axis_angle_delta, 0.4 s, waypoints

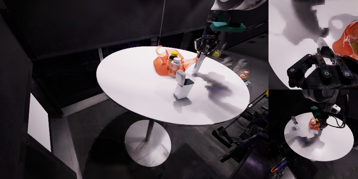R 594 -149 106, 1 0 -100, 59 81 1, 29. Camera 294 520 332, 65 -44 -62, -54 -84 3

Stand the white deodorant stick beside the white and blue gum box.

position: -3.6 4.1 4.9; rotation: -0.39 0.89 0.25 0.1; gripper: 0.0
